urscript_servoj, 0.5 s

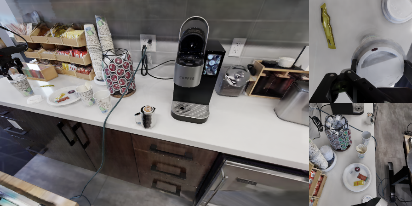R joints 23 38 24 -90 -19 123 -52, 514 470 133, 0 -1 -100, -97 -26 0, 75. Camera 68 -581 473, 76 24 -60, 29 -96 -1
servoj([0.3961, 0.6571, 0.4275, -1.5632, -0.3248, 2.1513, -0.9110])
rq_move(38)

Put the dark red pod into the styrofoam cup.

servoj([0.3916, 0.6536, 0.4293, -1.5722, -0.3238, 2.1639, -0.9114])
rq_move(14)
